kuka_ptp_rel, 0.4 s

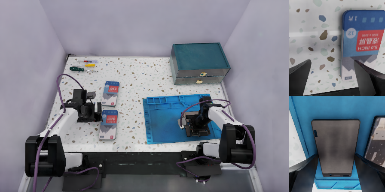R joints -7 73 31 -50 -12 -99, 159 -324 18, -2 21 -98, 100 3 -1, 69. L joints -5 75 42 -35 7 -3, 242 261 65, 35 -16 -92, -8 -99 14, 80. Camera -158 30 957, 51 -6 -86, -8 -100 2

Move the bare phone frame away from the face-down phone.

R: PTP_REL {A1 4.43, A2 -3.90, A3 8.83, A4 -7.21, A5 -0.09, A6 13.36}
R: GRIP(55.1)
L: GRIP(79.1)
